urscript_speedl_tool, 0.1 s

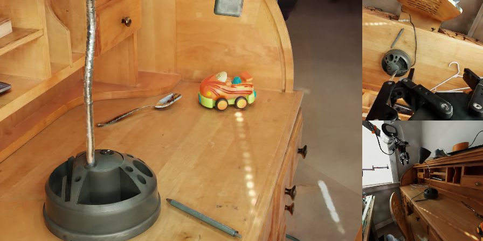R 39 102 464, -11 99 7, -7 6 -100, 84. Camera 463, 0 42 91, 100 0 0

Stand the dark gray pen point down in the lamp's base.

speedl(in_tool([0.020, -0.058, 0.121, 0.03, -0.08, 0.25]), a=5)
rq_move(121)
